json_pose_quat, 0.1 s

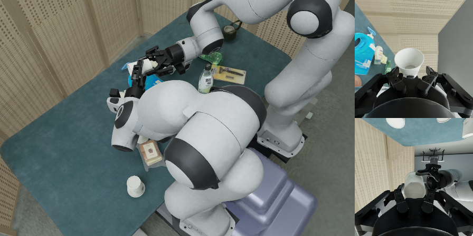R 472 59 313, 31 95 -2, -95 31 -1, 57. L 464 78 319, 60 -80 1, 1 2 100, 82. Camera -111 491 1121, 35 -38 -86, -72 -70 1
{"right": {"position": [0.472, 0.059, 0.313], "rotation": [0.568, -0.421, 0.575, 0.411], "gripper": 0.057}, "left": {"position": [0.464, 0.078, 0.319], "rotation": [0.678, 0.664, 0.228, 0.218], "gripper": 0.082}}

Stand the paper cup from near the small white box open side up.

{"right": {"rotation": [0.568, -0.421, 0.576, 0.411], "gripper": 0.058}, "left": {"position": [0.473, 0.075, 0.311], "rotation": [0.674, 0.668, 0.227, 0.219], "gripper": 0.064}}
